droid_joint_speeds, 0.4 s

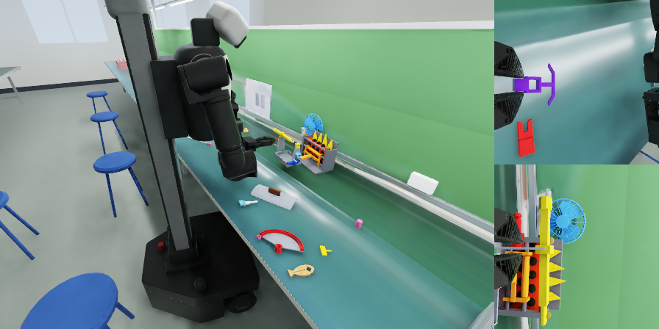R joints 163 -163 -92 -94 -11 -11 -76, 347 81 144, 99 14 0, 14 -99 3, 10. L joints 63 85 12 -107 20 -20 -40, 190 268 48, -6 -70 -71, -100 7 1, 16. Camera -78 -940 647, 23 83 -51, 96 -27 0

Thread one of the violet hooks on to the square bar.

[0.00, 0.00, 0.00, 0.00, 0.00, 0.00, 0.00, 0.88, 0.00, 0.01, 0.00, 0.00, 0.00, 0.01, 0.00, 0.96]
